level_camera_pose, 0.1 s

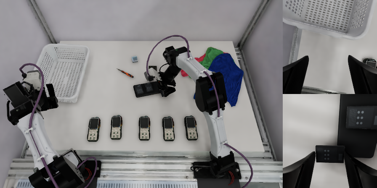R 103 919 558, -47 85 -22, -24 12 96, 53. L -418 775 422, -12 66 74, 99 -1 17, 74. Camera 964, -1 86 50, 100 1 0
R526730390453585478476512596053 L395694356488566574599499517074

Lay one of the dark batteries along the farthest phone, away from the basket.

R539722378449586490483502598042
